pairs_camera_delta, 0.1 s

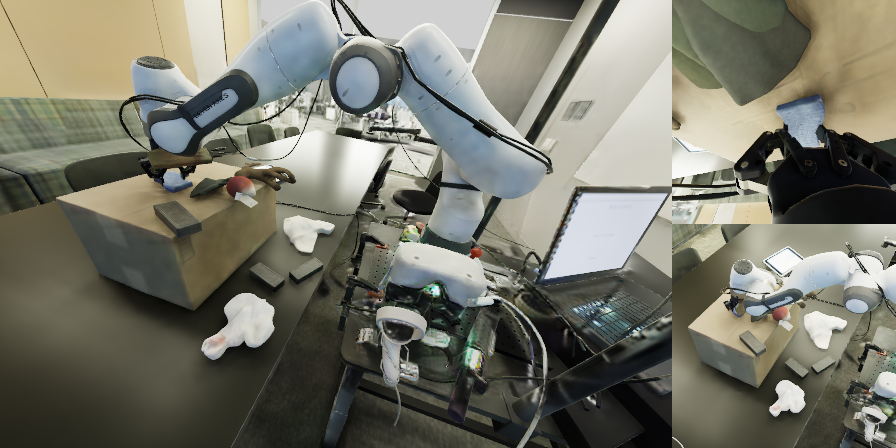R -522 -138 678, -42 58 70, -68 30 -67, 51. Camera 595, 15 -84 -53

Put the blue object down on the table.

position x=+1 y=-17 z=-21 rotation rx=+0.2 ry=-1.0 rz=-0.7 grip=-40
